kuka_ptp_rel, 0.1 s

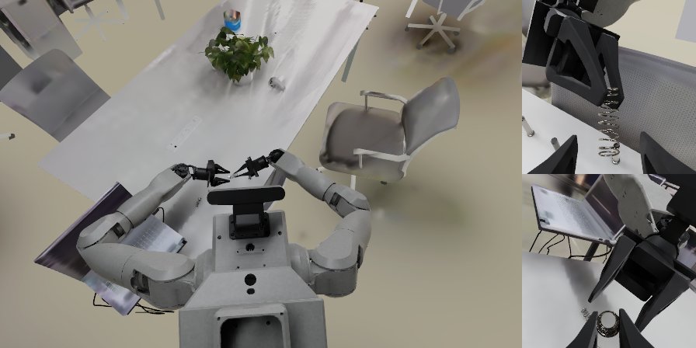R joints -43 -32 65 79 -40 38 66, 510 66 227, -39 92 -2, 80 35 49, 15. L joints 40 58 -65 -96 49 -7 54, 509 110 213, -4 -96 -28, -100 4 -1, 46. Camera -122 -24 1362, 48 -2 -88, -7 -100 -2

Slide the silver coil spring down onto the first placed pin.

R: PTP_REL {A1 -0.47, A2 -1.20, A3 -0.02, A4 0.68, A5 0.03, A6 -2.28, A7 -0.17}
R: GRIP(8.3)
L: PTP_REL {A1 -0.15, A2 1.31, A3 0.22, A4 -0.33, A5 0.78, A6 0.32, A7 0.08}
L: GRIP(46.8)
